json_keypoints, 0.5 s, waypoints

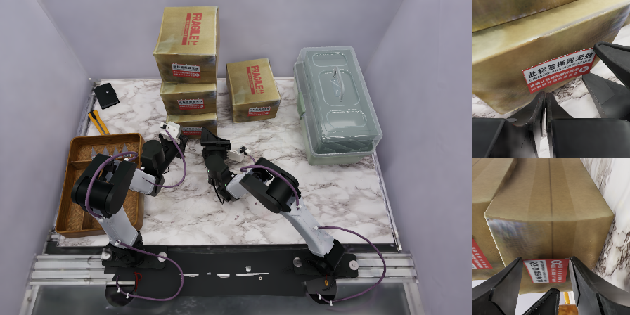R 425 102 72, 100 6 -2, -2 -2 -100, 52. L 407 184 74, 91 -37 -16, -37 -93 2, 0. Camera -133 -19 982, 46 1 -89, 4 -100 1
{"right": {"points": [305.3, 95.4, 74.6, 425.8, 103.1, 107.8, 424.3, 101.9, 36.0]}, "left": {"points": [297.6, 228.2, 93.4, 403.7, 174.4, 74.4, 411.2, 193.0, 74.0]}}

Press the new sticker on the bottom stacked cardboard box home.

{"right": {"points": [305.1, 94.4, 74.6, 425.5, 102.4, 105.2, 424.2, 101.3, 39.0]}, "left": {"points": [300.5, 228.9, 97.3, 408.6, 178.4, 81.1, 415.5, 197.2, 81.0]}}
